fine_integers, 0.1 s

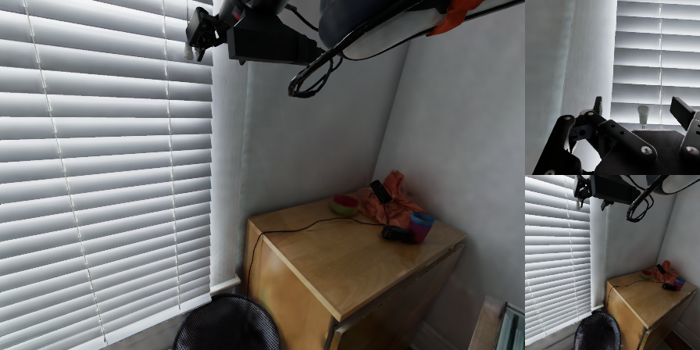R 624 354 543, 87 -12 -48, 10 99 -6, 89. Camera 158 600 487, 72 -60 -34, -61 -79 9
62441,35393,54285,694,20773,-1272,8860

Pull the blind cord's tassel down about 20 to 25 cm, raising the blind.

66803,37272,56390,852,19614,-802,8860
